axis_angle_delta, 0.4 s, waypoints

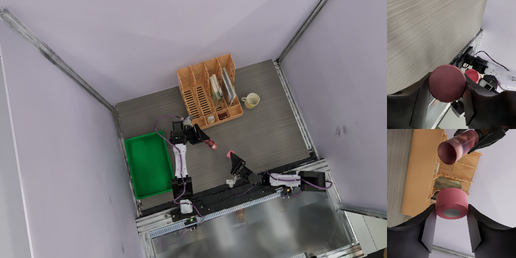R 234 -32 166, 81 56 -19, 3 28 96, 44. L 374 82 162, 4 -84 -55, 0 -55 84, 41. Camera 175 221 1534, 19 -6 -98, -30 -95 0

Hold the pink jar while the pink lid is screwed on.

right position: -0.4 5.1 2.1; rotation: 0.36 -0.93 -0.04 9.7; gripper: 0.0
left position: -0.8 4.7 1.9; rotation: -0.40 0.91 0.12 19.2; gripper: 0.0
